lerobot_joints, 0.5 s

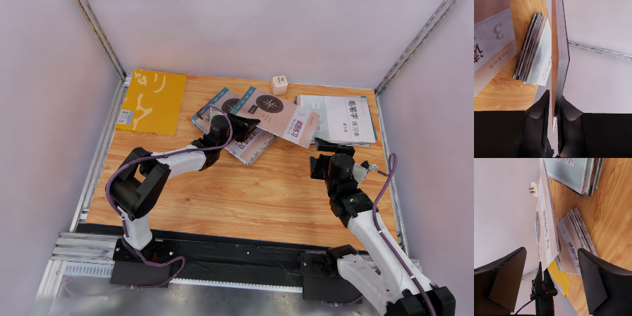R joints 17 58 34 -6 19 98, 337 -229 190, 88 -9 -48, -48 -2 -88, 70. L joints -33 110 62 31 0 -93, 441 -26 161, 79 -52 -31, 29 -12 95, 5. Camera -42 17 921, 41 1 -91, 7 -100 2
{"right_j1.pos": 17.2, "right_j2.pos": 58.2, "right_j3.pos": 34.2, "right_j4.pos": -6.0, "right_j5.pos": 19.3, "right_j6.pos": 97.9, "right_grip.pos": 83, "left_j1.pos": -33.3, "left_j2.pos": 110.1, "left_j3.pos": 61.8, "left_j4.pos": 31.0, "left_j5.pos": 0.0, "left_j6.pos": -93.0, "left_grip.pos": 6}

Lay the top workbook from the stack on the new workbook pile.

{"right_j1.pos": 3.4, "right_j2.pos": 69.5, "right_j3.pos": 42.6, "right_j4.pos": -13.8, "right_j5.pos": 4.9, "right_j6.pos": 91.1, "right_grip.pos": 84, "left_j1.pos": -20.2, "left_j2.pos": 107.8, "left_j3.pos": 57.3, "left_j4.pos": 36.0, "left_j5.pos": 21.5, "left_j6.pos": -87.4, "left_grip.pos": 0}
